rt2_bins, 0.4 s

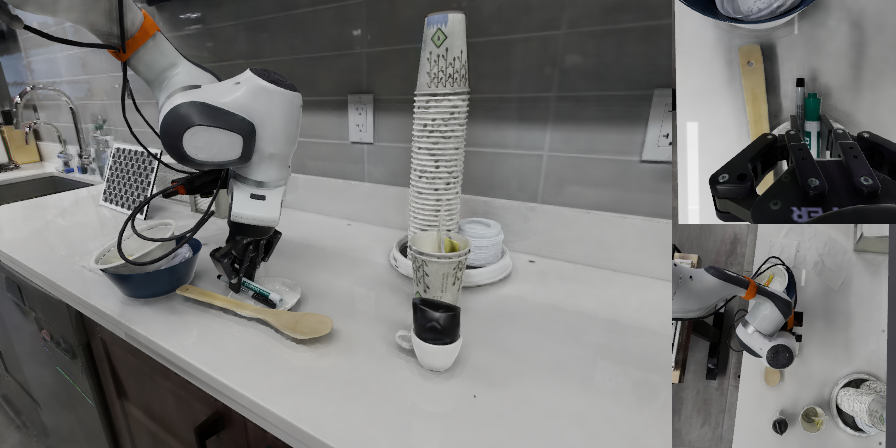R 533 -61 33, -1 35 -94, 100 3 0, 27. Camera 144 -565 348, 75 57 -34, 59 -80 -4

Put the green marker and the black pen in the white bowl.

0 125 136 183 90 111 162 254
